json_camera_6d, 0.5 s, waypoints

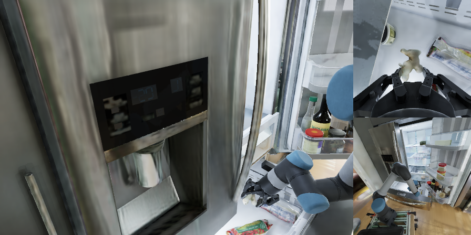R 305 338 986, -40 68 61, 87 50 2, 60. Camera 617, -5 -90 -43
{"arm": {"position": [0.305, 0.338, 0.986], "rotation": [0.292, -0.536, 0.792, 0.868, 0.497, 0.017], "gripper": 0.060}}

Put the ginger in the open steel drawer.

{"arm": {"position": [0.296, 0.358, 0.997], "rotation": [0.295, -0.540, 0.788, 0.867, 0.499, 0.017], "gripper": 0.021}}
